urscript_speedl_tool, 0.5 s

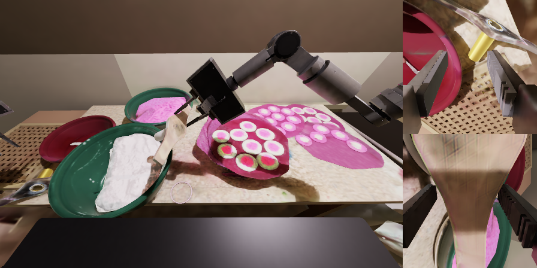R -59 264 334, -76 65 4, -63 -75 21, 49. L -578 300 241, -11 99 7, -52 0 -85, 31. Base. Head 0 45. Camera 537, 0 71 70, 100 0 0

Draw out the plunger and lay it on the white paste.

speedl(in_tool([0.096, 0.075, 0.280, 0.07, -0.33, 0.03]), a=5) # right
rq_move(230) # right
speedl(in_tool([0.000, 0.000, 0.000, 0.00, 0.00, 0.00]), a=5) # left
rq_move(171) # left
set_base([0.000, 0.000, 0.000])
set_head([0.00, 0.00])
